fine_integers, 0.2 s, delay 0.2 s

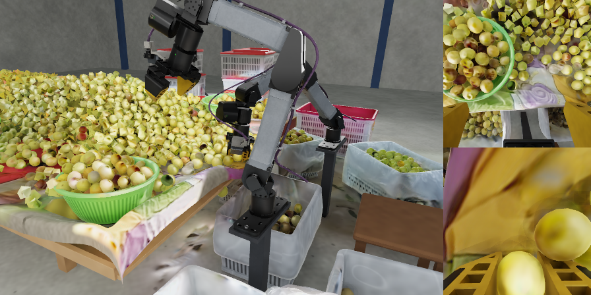R 237 75 384, 6 12 -99, 87 48 11, 31. L 271 396 670, 47 0 -88, 0 -100 0, 93. Camera -302 1019 823, 51 -79 -34, -84 -54 0
23733,7489,38449,-15802,-27031,-2065,3050,27100,39628,67036,-30478,-55,-7597,9300

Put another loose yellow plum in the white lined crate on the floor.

23362,6914,44625,-15622,-26940,-3295,2744,27089,39621,67042,-30482,-51,-7597,9300
